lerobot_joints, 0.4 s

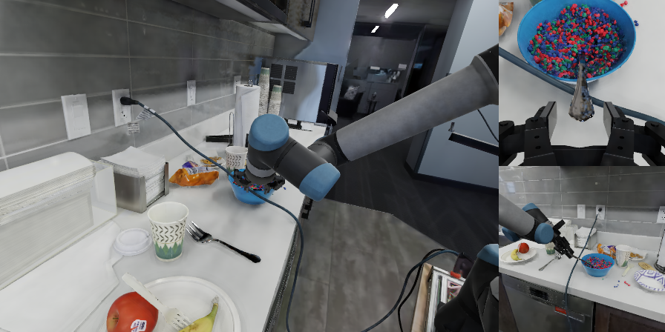R joints -174 -76 116 -151 -125 55, 567 52 106, 36 -54 -76, -83 -56 0, 44. Camera 204 652 460, 51 -77 -38, -81 -58 10
{"j1.pos": -174.0, "j2.pos": -76.4, "j3.pos": 116.2, "j4.pos": -151.5, "j5.pos": -124.8, "j6.pos": 55.3, "grip.pos": 52}

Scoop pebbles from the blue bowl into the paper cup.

{"j1.pos": -174.7, "j2.pos": -75.8, "j3.pos": 116.3, "j4.pos": -152.5, "j5.pos": -124.5, "j6.pos": 54.7, "grip.pos": 52}
